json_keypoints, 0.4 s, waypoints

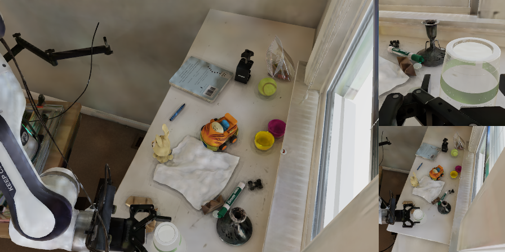R 600 -361 61, 97 4 -25, 3 -100 -3, 87. Camera 656 -590 822, -3 60 -80, 100 5 0
{"arm": {"points": [483.7, -366.0, 92.0, 597.8, -307.7, 62.8, 601.4, -415.0, 60.1]}}

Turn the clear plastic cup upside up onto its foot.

{"arm": {"points": [486.2, -368.7, 87.5, 600.2, -311.7, 58.4, 604.8, -415.2, 58.0]}}
